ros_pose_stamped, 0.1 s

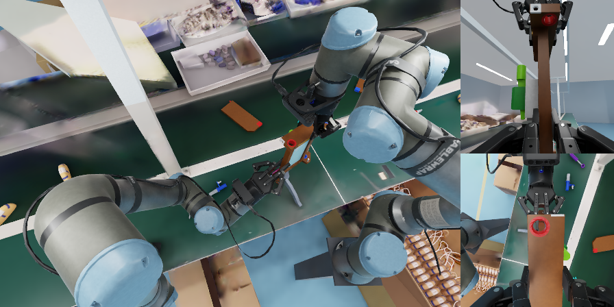R 295 -163 422, -1 0 -100, 82 57 0, 44. L 268 -123 267, 52 -74 42, -82 -57 1, 18. Camera -80 39 1008, 46 1 -89, -1 -100 -2
right_pose: {position: {x: 0.2953, y: -0.1628, z: 0.4216}, orientation: {x: -0.463, y: -0.886, z: 0.000, w: 0.003}}
right_gripper: {position: 0.0437}
left_pose: {position: {x: 0.2685, y: -0.1235, z: 0.2666}, orientation: {x: 0.477, y: -0.246, z: 0.746, w: 0.395}}
left_gripper: {position: 0.0185}

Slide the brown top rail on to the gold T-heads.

right_pose: {position: {x: 0.2985, y: -0.1603, z: 0.4216}, orientation: {x: -0.463, y: -0.886, z: 0.000, w: 0.002}}
right_gripper: {position: 0.0032}
left_pose: {position: {x: 0.2684, y: -0.1235, z: 0.2667}, orientation: {x: 0.477, y: -0.246, z: 0.746, w: 0.395}}
left_gripper: {position: 0.0002}
